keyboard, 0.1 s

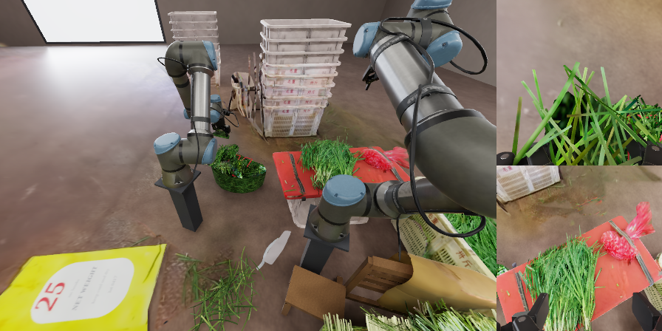R 504 281 770, 17 88 44, 92 1 -38, 88. L -195 807 1303, 8 98 19, 92 0 -40, 72. Camera 745, 0 65 76, 100 0 0

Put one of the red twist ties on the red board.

R> a8 f3 w21 j1 L> x15
